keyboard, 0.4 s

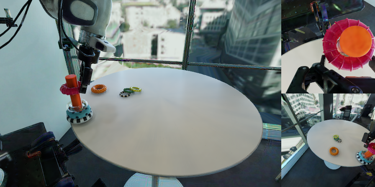R -236 278 545, -32 93 -17, -38 4 92, 84. Camera 415, 0 48 88, 100 0 0

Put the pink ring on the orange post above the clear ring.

> f10 x40
